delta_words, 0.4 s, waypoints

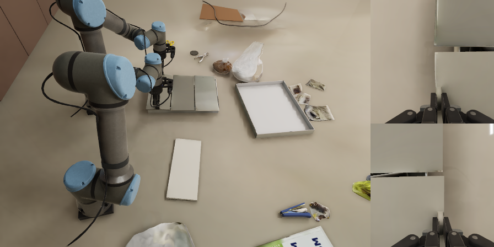R -154 907 924, 0 100 -1, -1 -1 -100, 9. L -151 903 1235, 0 100 0, -1 0 -100, 9. Camera 977, 0 75 66, 100 0 0

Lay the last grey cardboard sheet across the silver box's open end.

R right 0 tipaway 0 open 22 L right 0 open 23
